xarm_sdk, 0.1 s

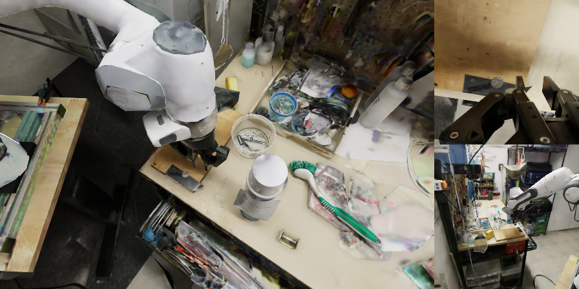R 636 -45 74, 4 -10 -99, 95 -30 7, 27. Camera 687 -285 651, -3 45 -89, 100 6 0
arm.set_servo_cartesian([636.3, -44.6, 73.8, 176.0, 4.7, 72.4])
arm.set_gripper_position(263)

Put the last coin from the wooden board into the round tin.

arm.set_servo_cartesian([616.7, -45.9, 67.1, 178.0, 0.9, 72.6])
arm.set_gripper_position(266)
